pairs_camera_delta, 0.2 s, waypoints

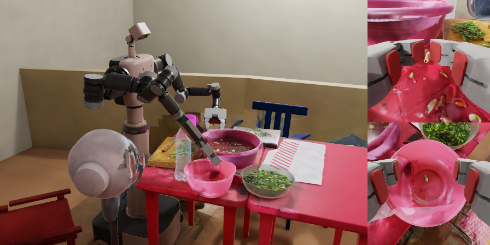R 124 155 1532, 55 69 46, 34 32 -88, 106. L 185 81 2085, -12 61 -78, -99 -3 13, 12. Camera 844, 0 -94 -34

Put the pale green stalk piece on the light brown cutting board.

R: position x=-1 y=+2 z=-1 grip=-1 | L: position x=-3 y=-11 z=-2 rotation rx=-0.1 ry=-0.3 rz=-0.1 grip=-1
